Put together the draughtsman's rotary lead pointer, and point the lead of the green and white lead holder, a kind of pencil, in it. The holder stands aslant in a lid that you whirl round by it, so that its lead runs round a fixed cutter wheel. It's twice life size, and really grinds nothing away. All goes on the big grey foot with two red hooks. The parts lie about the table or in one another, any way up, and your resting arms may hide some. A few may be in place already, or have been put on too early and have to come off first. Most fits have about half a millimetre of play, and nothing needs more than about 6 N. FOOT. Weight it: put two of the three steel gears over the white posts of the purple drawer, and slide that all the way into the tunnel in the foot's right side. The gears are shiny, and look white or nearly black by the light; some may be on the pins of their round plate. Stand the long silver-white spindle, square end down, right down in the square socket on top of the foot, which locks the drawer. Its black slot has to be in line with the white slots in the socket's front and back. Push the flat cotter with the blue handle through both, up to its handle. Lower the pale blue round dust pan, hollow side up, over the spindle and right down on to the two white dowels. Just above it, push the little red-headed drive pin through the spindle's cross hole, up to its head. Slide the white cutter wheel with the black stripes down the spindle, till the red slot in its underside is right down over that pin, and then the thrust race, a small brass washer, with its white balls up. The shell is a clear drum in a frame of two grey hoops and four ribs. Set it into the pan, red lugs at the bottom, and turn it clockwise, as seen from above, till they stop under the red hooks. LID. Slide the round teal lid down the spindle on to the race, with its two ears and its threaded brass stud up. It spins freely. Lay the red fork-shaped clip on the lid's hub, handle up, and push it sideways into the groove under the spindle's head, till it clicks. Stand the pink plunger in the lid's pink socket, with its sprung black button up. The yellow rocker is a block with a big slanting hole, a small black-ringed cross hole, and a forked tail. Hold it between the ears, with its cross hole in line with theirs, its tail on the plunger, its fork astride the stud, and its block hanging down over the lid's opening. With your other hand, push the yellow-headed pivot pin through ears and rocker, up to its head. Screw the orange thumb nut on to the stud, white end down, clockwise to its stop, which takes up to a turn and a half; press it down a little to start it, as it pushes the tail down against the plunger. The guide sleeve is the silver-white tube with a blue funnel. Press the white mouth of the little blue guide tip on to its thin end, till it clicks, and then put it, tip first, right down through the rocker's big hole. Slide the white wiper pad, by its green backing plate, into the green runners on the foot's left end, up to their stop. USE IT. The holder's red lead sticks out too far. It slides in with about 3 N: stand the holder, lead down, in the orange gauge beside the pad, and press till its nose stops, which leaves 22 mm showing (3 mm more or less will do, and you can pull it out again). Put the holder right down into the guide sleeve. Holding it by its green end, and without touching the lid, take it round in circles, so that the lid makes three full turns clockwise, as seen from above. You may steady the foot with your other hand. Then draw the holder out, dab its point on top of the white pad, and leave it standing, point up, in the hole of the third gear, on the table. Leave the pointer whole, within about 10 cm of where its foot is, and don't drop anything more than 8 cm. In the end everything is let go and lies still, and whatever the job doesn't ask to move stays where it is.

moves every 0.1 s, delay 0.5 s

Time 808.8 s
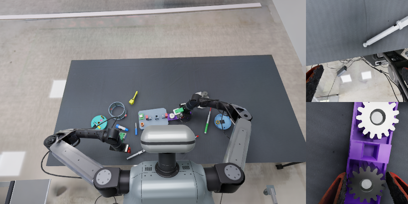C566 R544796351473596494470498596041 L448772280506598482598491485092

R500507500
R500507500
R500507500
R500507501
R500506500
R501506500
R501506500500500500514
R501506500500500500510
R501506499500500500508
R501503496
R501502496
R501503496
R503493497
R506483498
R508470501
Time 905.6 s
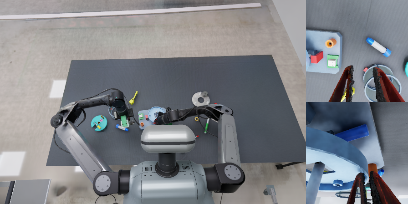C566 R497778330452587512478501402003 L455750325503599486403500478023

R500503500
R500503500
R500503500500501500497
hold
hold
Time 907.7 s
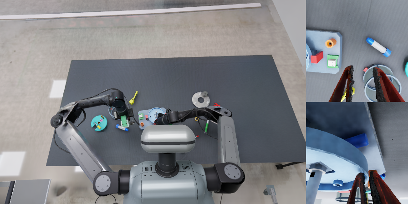C566 R497782330452587512477501403003 L455750325503599486403500478023

R499502499
R499503500
R499502499
R499502499
R499502499
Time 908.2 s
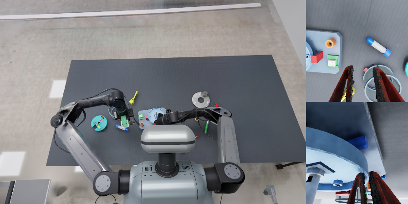C566 R496784330452587512477501403003 L455750325503599486403500478023

R499503500
R499503499
R499503499
R499503499
R499502499
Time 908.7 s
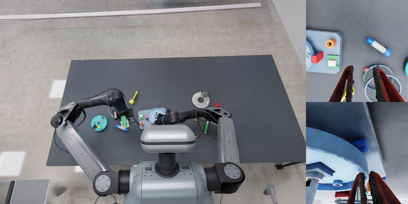C566 R496785330452587512477501403003 L455750325503599486403500478023

R499502499
R499502499
R499502499
R499502499
R499502499
R499502499
R499502499
R500501499
R500499500
R500499500499500500514
R500499500499500500510
R500499500500500500506
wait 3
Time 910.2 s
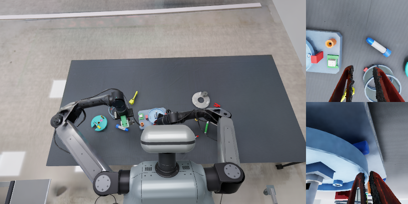C566 R496785330452587512477501403004 L455750325503599486403500478023

R505486499
R509474498
R511458501501500500509
R511449502501500500509
R507445506503500500505
R504445508503500499500
R502465507
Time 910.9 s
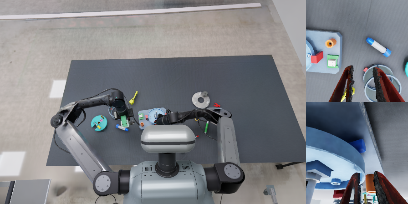C566 R497783329451587511477500403013 L455750325503599486403500478023

R501483507503499500500
R500496502
hold
hold
R504503500498503500500
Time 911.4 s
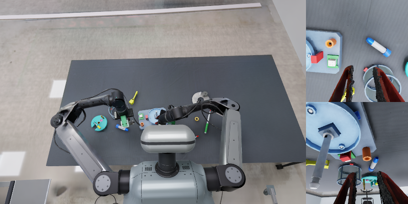C566 R500761329452587511477499403021 L455750325503599486403500478023

R514510501492509499500
R529520503483518498500
R544530504476528497500
R557538505470537496500
R566543499465543495500
R574545494462547494500
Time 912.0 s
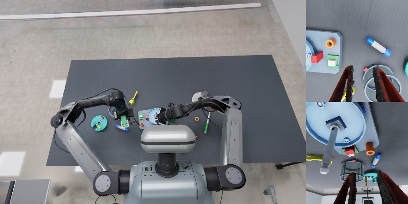C566 R500759330452587512476500403021 L455750325503599486403500478023

R579543489461551493500
R581541484460553492500
R581536480461553491500
R578531478463552491500
R573525477466548491500
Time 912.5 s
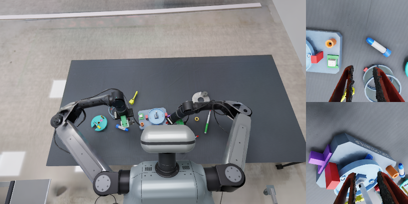C566 R519772329458591494433465435021 L455750325503599486403500478023

R566521477470543491500
R556516481476535492500
R543511485483526494500
R527506490490517496500
R513503495496507498500
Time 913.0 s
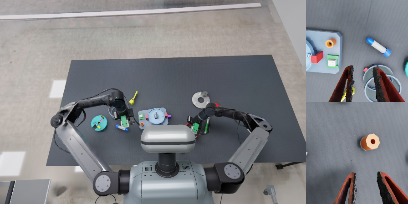C566 R557790321452583470418470548021 L455750325503599486403500478023

R505502498
hold
hold
hold
R497505498499504500500
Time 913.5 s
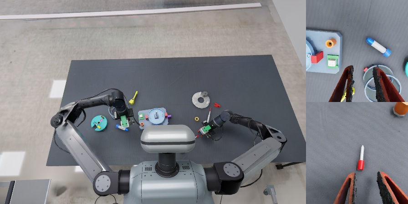C566 R577795315446578469449499586021 L455750325503599486403500478023

R493509496499507500500
R492511493500507500500
R492511492500503500500
R494511493
R493510495
R494506497
R497502498
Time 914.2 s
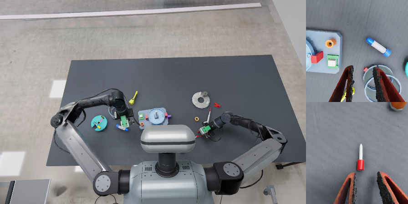C566 R575797315444578472456500590021 L455750325503599486403500478023

R498502499500500500479
R498502499500500500479
R499502499501499500491
R499501499501499500492
R499502499500500500492
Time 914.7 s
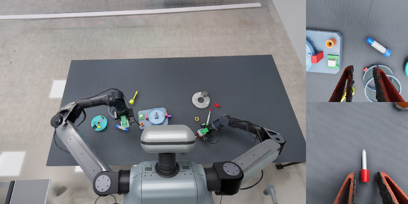C566 R573801312443578473458500591021 L455750325503599486403500478023

R500501499500500500492
R500493499
R500486499
R501475501
R503467503
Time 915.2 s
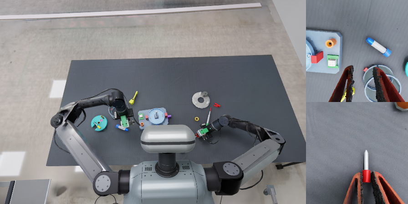C566 R573801312443578473458500591008 L455750325503599486403500478023

R504476505
R504488505
R503495503
R502496501
R501497501
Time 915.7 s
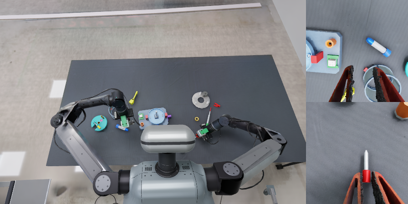C566 R572798311443578472457501590008 L455750325503599486403500478023

R500498501
hold
hold
hold
hold
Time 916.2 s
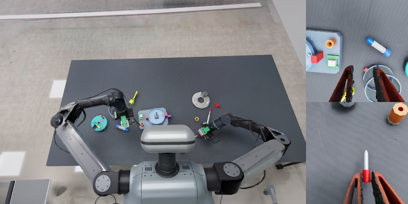C566 R573792312443578473458500591008 L455750325503599486403500478023

R491490505
R483480511
R473469518
R466463521
R476475515502497501492
R489489508503497501492
R497498502
hold
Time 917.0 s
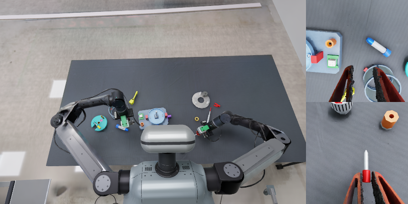C566 R570787314444578473460502591008 L455750325503599486403500478023

hold
hold
hold
R493501505500501500492
R479502518500504501492
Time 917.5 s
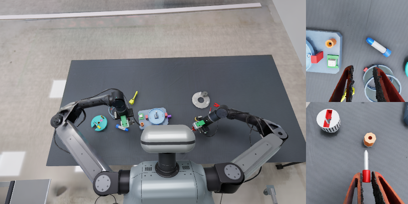C566 R562779319443578474458500591008 L455750325503599486403500478023

R457501535500508502492
R436499547501510503492
R420493550502509505492
R411488545501508507492
R413485537500507507492
R425485526500505506492
R449489514501501504492
R475494505
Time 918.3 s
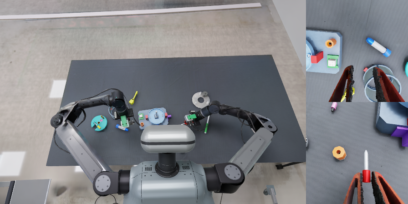C566 R550780329440577480470501596008 L455750325503599486403500478023

R492498502
R498499503
R500500503
R500500502
hold
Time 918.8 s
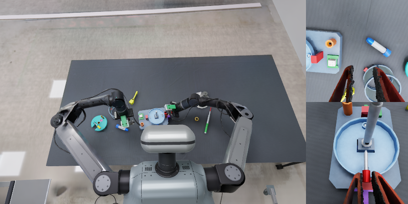C566 R514774345431571488483500599008 L455750325503599486403500478023

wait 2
R500503501
R500506500
R499508499
R499508498
R499508497
R499508497
